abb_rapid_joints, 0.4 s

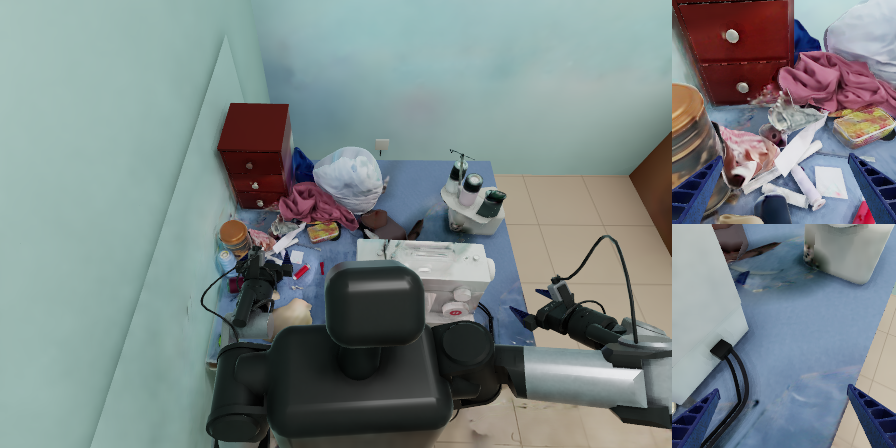R joints 96 -93 -42 -92 -22 -52 -39, 236 -518 135, 71 39 -59, 46 -89 -4, 103. L joints 12 10 1 -133 16 39 95, 442 224 136, 96 -13 -25, -14 -99 -1, 103. Camera -159 40 1179, 55 -2 -83, -6 -100 -1
T_ROB_R: MoveAbsJ [96.4,-93.1,-42.2,-91.6,-21.9,-51.8,-38.7], vmax, fine, tool0;
T_ROB_R: g_MoveTo 103.4;
T_ROB_L: MoveAbsJ [11.7,9.8,0.7,-133.3,16.1,39.0,95.5], vmax, fine, tool0;
T_ROB_L: g_MoveTo 103.4;

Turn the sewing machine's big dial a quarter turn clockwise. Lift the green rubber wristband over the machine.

T_ROB_R: MoveAbsJ [100.2,-95.5,-43.8,-91.7,-24.9,-52.2,-41.9], vmax, fine, tool0;
